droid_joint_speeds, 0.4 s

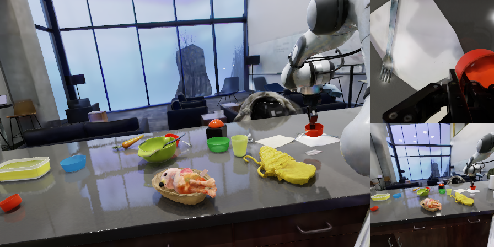R joints -44 23 -15 -104 1 134 -84, 343 -579 96, -3 -15 -99, -43 89 -13, 4. Camera 27 492 425, 73 -64 -25, -67 -73 -11

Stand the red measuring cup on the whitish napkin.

[0.09, 0.19, 0.05, 0.34, 0.01, -0.16, 0.18, 1.00]
